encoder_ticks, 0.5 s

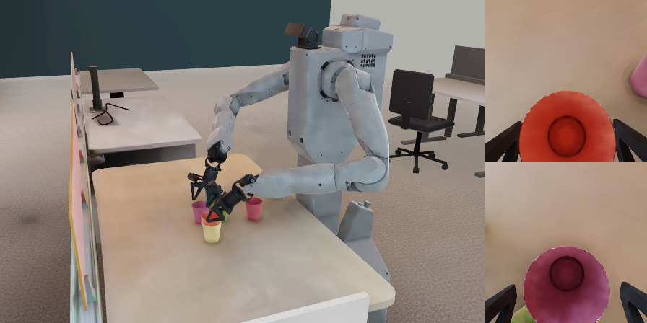R joints -59 -29 90 92 -106 -32 -50, 594 49 97, 43 20 -88, 42 -91 -1, 89. L joints 20 54 -46 -102 55 32 -5, 595 216 112, 63 -38 -68, -52 -85 -1, 76. Camera 997 1707 897, -32 -88 -34, -94 34 0
1373,1718,3074,3093,842,1689,1482,89,2275,2666,1526,890,2672,2409,1992,76

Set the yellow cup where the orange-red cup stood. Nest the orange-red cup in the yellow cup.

1373,1730,3077,3071,849,1687,1495,84,2274,2665,1524,892,2670,2409,1999,90
